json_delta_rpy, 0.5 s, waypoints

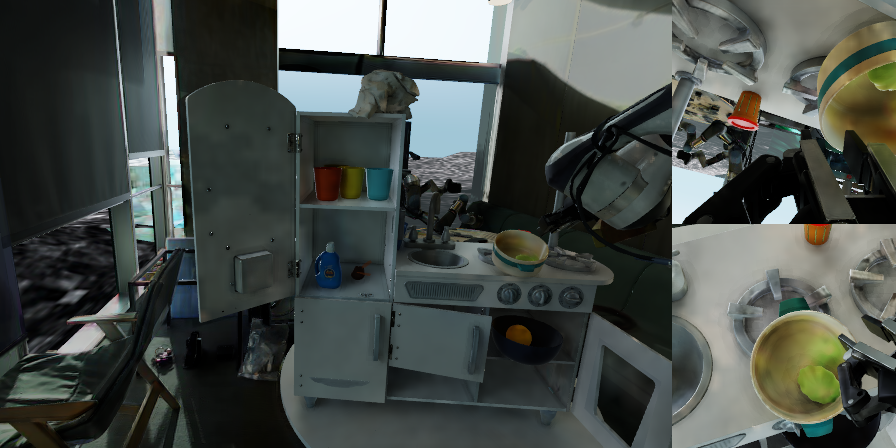R 591 -347 116, 73 -27 -62, 19 96 -21, 29. Camera 50 510 318, 87 -44 -23, -45 -89 3

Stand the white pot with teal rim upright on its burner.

{"arm": {"position": {"x": 20.6, "y": -12.4, "z": -40.1}, "rotation": {"roll": -0.3, "pitch": -0.1, "yaw": 0.3}}}
